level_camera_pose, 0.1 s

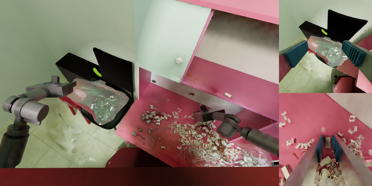R 395 829 368, -12 87 49, 97 0 23, 19. L -376 554 406, 0 67 74, 100 -1 2, 74. Base. Camera 845, 0 84 54, 100 0 0
R599707342488587549597500523019 L406639352500567574600499502074 B500500500

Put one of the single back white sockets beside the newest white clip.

R599707342488587549597500523016 L406639352499567574600499502074
